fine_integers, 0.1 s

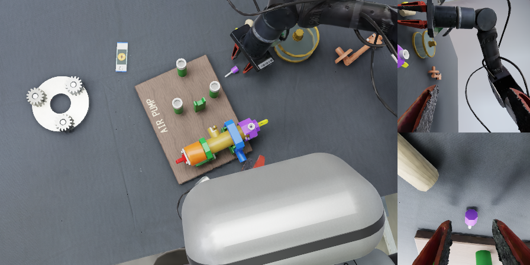R 474 -109 38, -9 30 -95, -94 -34 -2, 34. L 221 -52 210, 81 -58 -4, -7 -17 98, 61. Camera 166 75 1037, 17 -5 -98, -26 -96 0
47368,-10928,3836,-23882,16737,3708,3382,22113,-5195,21011,15579,6357,8625,6096

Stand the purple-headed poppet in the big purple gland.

47269,-10738,3150,-23819,16630,3639,3298,22112,-5202,20995,15581,6364,8617,6176
